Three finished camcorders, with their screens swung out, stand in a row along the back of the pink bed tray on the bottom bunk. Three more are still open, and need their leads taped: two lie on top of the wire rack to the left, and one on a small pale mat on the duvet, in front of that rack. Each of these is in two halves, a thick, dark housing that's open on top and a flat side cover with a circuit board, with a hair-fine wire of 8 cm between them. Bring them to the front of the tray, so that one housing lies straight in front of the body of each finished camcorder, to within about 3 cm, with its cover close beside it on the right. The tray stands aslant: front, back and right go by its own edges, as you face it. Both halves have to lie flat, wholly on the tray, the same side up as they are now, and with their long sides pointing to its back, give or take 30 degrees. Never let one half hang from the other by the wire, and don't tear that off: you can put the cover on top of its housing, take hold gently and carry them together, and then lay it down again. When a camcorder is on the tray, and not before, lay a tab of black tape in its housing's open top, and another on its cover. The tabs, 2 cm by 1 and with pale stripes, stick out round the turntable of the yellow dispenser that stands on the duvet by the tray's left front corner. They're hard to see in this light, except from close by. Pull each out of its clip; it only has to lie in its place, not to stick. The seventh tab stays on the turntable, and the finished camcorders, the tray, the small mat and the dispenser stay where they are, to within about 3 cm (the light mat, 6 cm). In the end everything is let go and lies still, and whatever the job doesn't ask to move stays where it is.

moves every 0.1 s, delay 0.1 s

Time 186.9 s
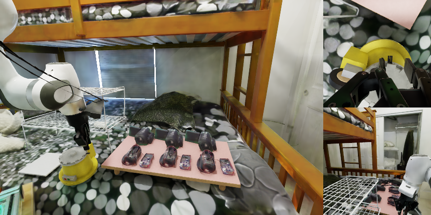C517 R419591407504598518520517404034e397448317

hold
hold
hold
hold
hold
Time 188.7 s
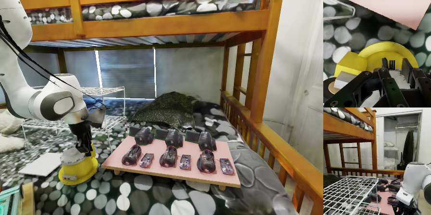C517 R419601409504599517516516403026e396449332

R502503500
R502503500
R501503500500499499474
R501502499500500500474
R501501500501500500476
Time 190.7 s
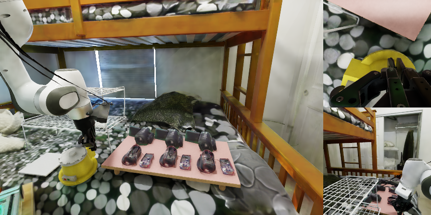C517 R424596410505598517517516403008e398449327

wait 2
R500502500
R500502500
R500502500
R500502500
R500502500
R500502500
R500502500
R508489499499506501492
R517477498498512502492
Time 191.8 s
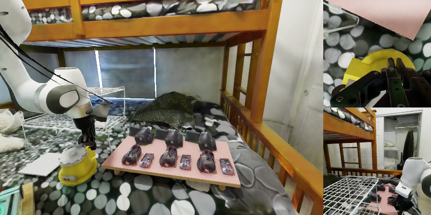C517 R424596410504598517516516403008e398448325

R535469501497521503492
R549464504498526503492
R565475505497531504492
R575488505496533504492
R583501505496535505492
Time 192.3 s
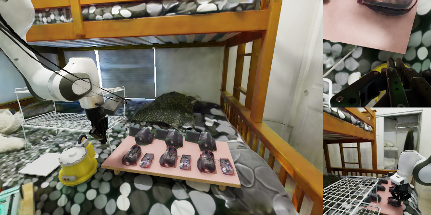C517 R445586410505599511479511403008e399449326

R589509506494536505492
R592514508493537504492
R594515509492537504492
R582520510493533503492
R571524510494529503492
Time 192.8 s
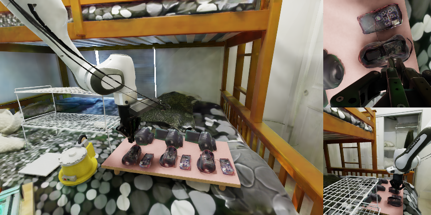C517 R475589409501600503438503422008e404454342

R551532509496519502492
R536538508497511501492
R521539508499505500492
R511538508
R508531508
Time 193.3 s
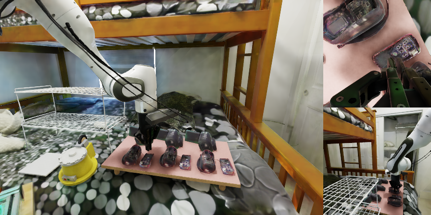C517 R485601409499600497427497431008e408462358

R508524508503499499492
R508514508503498499492
R509507508504498498492
R509502508504498498492
R508501508504499498492
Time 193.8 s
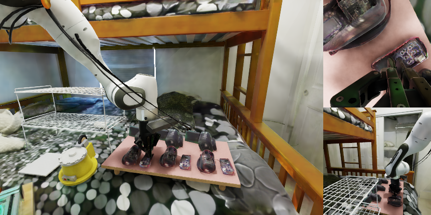C517 R485606409499600496427497431008e410465362

R508501507504499498514
R507501507504499498514
R506501505503499499514
R504502503501499499506
R503502502
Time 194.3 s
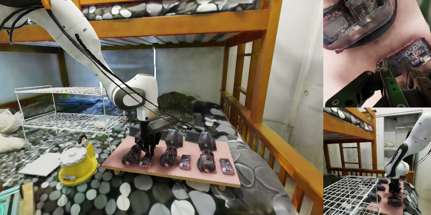C517 R486606410500600499428500431022e410465362

R501501501
hold
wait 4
R498483499
R497466498
R500448498500507501500
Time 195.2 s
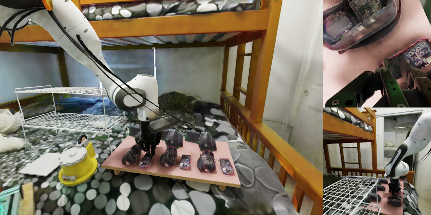C517 R488603411502600500428501430022e409463360

R501433496500514501500
R504428496500526502500
R507429495499536503500
R509434494498542503500
R511438494497544502500
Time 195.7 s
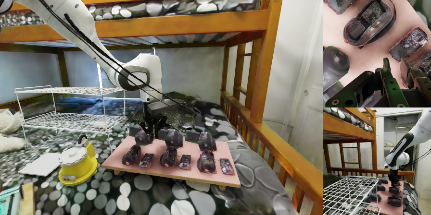C517 R492582413501600503411502455022e407458352

R512441494497545502540
R512443495497546502540
R512446494496544502540
R511449493496541502540
R506465492495528501540
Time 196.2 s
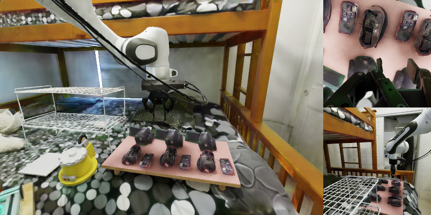C517 R500561415500600504401500511055e407456347

R501479491495517501537
R497491490495509501529
R495496489495505501520
R495497489495504501511
R496497489495503501500
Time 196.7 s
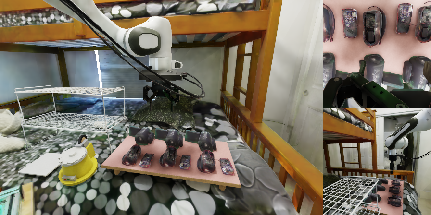C517 R500558414500600502402499521088e406455346

R497497491496502500500
R498497494
R498497497
R498498499
R498498500
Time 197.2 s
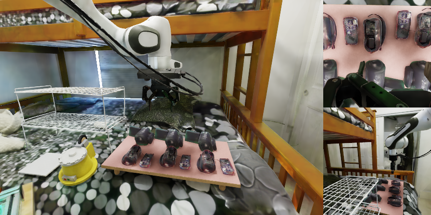C517 R500557413500600499403500522087e406455346

hold
hold
hold
hold
hold
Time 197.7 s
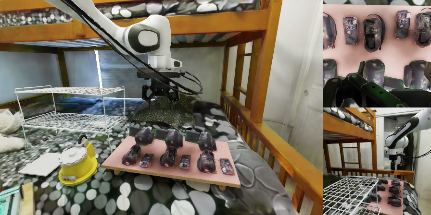C517 R500556413500600499403500522087e406455346

hold
hold
hold
hold
hold
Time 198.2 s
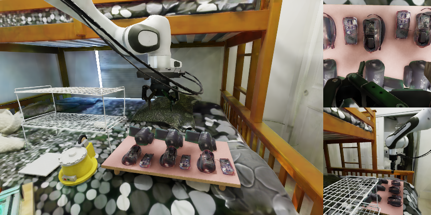C517 R499557413500600499403500522087e406455346

hold
hold
hold
hold
hold
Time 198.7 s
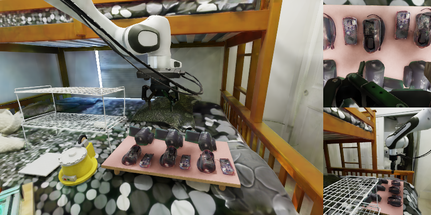C517 R499557413500600499403500522087e406455346

done
